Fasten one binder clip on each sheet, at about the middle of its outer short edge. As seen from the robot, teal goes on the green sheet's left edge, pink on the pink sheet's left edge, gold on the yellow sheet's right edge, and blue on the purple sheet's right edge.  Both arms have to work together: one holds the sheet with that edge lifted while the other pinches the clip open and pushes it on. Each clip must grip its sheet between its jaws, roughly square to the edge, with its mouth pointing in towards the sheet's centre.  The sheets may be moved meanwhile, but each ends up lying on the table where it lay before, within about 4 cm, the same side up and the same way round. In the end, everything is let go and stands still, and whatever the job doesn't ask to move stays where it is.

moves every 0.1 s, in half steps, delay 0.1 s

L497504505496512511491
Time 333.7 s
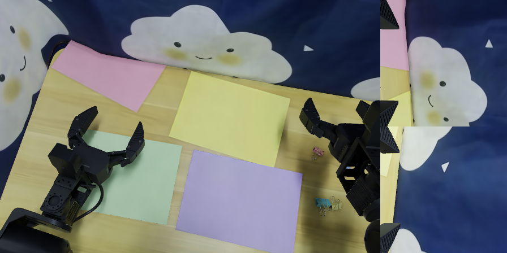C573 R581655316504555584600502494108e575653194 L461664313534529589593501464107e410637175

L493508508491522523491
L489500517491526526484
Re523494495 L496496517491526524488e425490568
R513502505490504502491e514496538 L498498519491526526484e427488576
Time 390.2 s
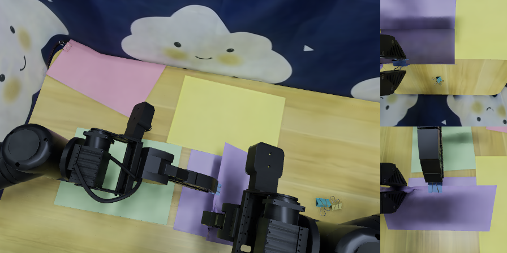C573 R511658249471596506593529478009e612594244 L512656265575563482561422486029e381615248

L502498498500500498506
hold
L499500496
L482486502
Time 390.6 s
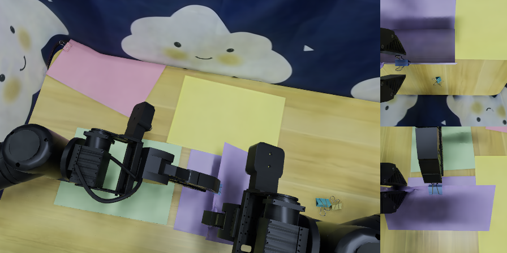C573 R511658249472596506593529478009e612593244 L512656265576563482561422486034e380613247

L465472508
R523488495500500498492e519476484 L456470514502500502505
R546478488499500494492e535468464 L454476512502500502505
R566478492500502492492 L451478511
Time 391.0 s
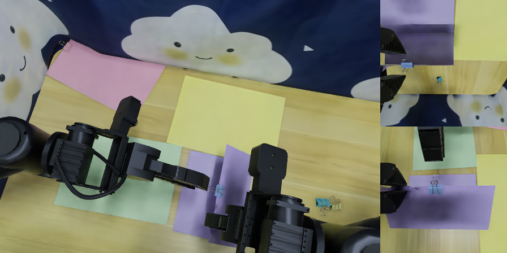C573 R515656247473596505594527478009e616590240 L504650267576563482561422486037e376604246

R568484491500502492492 L449480511
R572492490500502492492 L469488507
R571498488500500492492 L489498505
R571506488498502490492
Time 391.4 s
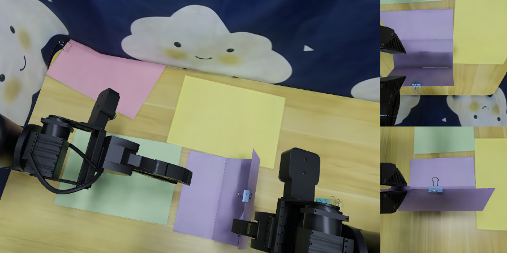C573 R529654244479598504595522479009e625586227 L497648268575563483562423485038e372593244

R571514486498502490493
R569522487498502492492
R567528489498504492492
R563536488499504494492
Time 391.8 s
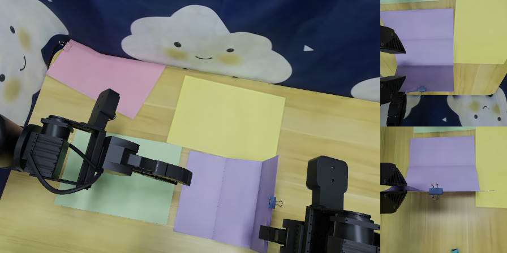C573 R542658241485599504596516479009e630585211 L497648268576563482561422485038e372593244

R561542487499502494492
R556548486496504493492
R552552486496504493492
R548558487496502493492
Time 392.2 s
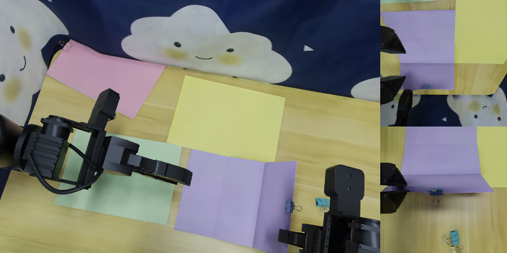C573 R553667239489599504597511478009e632585198 L498648268576563482561422485038e372593244

R546560488496502493493
R540564487494502493492
R536566486494502491492
R528566488496500491492
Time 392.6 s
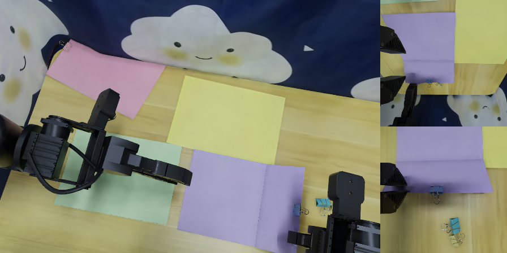C573 R562681238495600502597505478009e632587196 L497648268576563482561422485038e372593244

R520566489496500493492
R512556491496500493492
R507546492497500495492
R503524493497500497521
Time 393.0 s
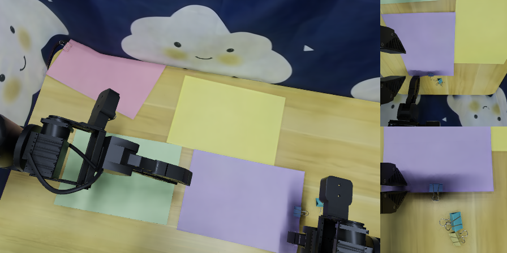C573 R564690237499600501598501478009e632590199 L497648268576563482561422485038e372593244

R503508495498502498521
R504502499500500498517
R504504499500500500507
R509478502500500500513
